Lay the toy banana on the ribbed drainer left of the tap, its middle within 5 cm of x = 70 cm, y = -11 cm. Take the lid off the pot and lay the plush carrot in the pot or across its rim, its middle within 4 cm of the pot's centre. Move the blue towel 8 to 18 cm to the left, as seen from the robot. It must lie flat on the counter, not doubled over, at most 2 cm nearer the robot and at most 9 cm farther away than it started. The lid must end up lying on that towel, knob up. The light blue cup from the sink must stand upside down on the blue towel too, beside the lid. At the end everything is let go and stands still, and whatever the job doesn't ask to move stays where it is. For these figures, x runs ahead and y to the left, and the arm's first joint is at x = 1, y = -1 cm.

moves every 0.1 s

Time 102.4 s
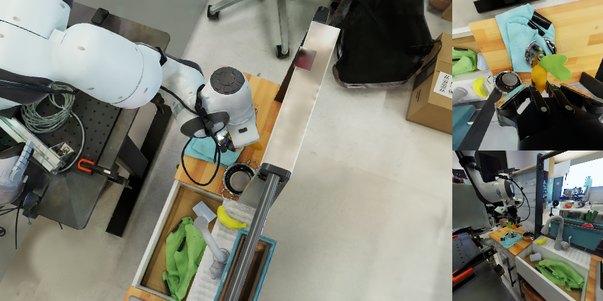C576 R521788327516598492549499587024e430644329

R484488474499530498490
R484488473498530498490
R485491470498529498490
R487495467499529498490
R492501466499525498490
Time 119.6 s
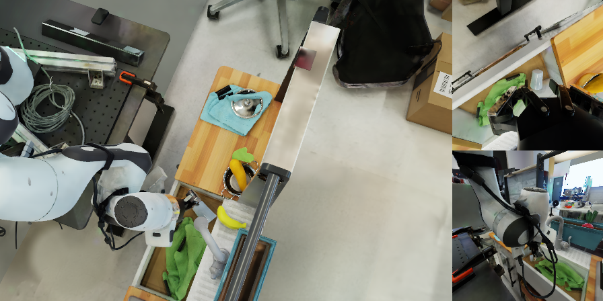C576 R480809280529595512573470561055e401657290

R504499499
R503497500
R503496500
R503496500
R503496501
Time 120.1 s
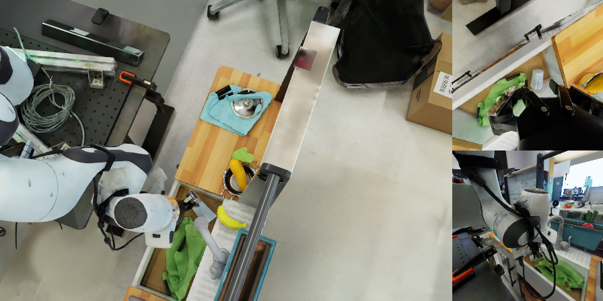C576 R481809280529595512573469561055e401658290

R503497502
R501498502
R500499503
R499500502
R499500502
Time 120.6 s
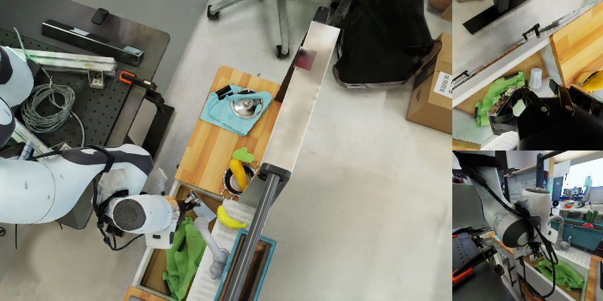C576 R482808280531594513573468561055e400658289

R498500502
R498500501
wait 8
Re511493508
Re520489515
R501498500e529485522
R504495501e534482528
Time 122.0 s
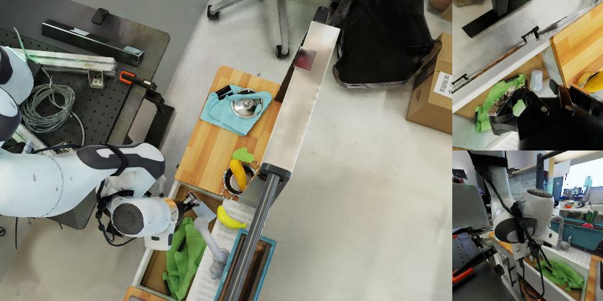C576 R481809281531594516573466559055e403657292

R502495499496499500500e537482531
R499497497496499500500
R495500496
R494503497
R492506498
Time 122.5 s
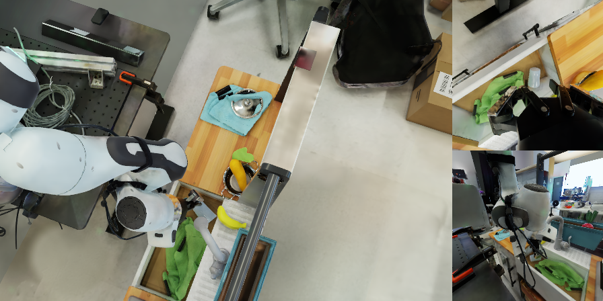C576 R482807280530595513572469562055e411652299

R495506500
R500504502
R503502503
R505502503
R505502503
